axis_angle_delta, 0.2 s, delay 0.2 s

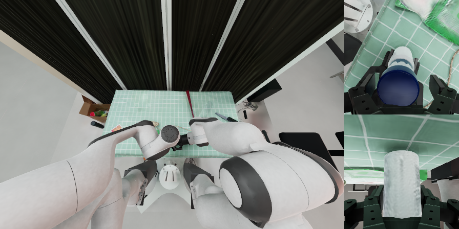R 277 9 57, -21 88 -42, -97 -24 0, 43. L 279 7 152, 0 1 -100, 83 56 0, 72. Camera 216 -4 860, 35 1 -94, 6 -100 1

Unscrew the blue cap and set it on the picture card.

right position: 0.0 0.0 0.0; rotation: -0.34 0.73 0.59 0.2; gripper: 0.3
left position: -0.5 -0.3 -0.4; rotation: -0.71 0.05 -0.70 0.1; gripper: 1.2
